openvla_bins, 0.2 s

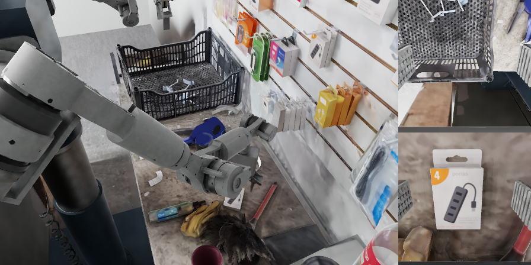R 136 187 1114, 1 68 73, 96 20 -20, 81. L -135 -412 1215, -2 72 69, 33 66 -68, 81. Camera 968, 0 -71 -70

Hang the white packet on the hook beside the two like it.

127 133 135 122 129 126 243 128 128 128 128 128 128 255
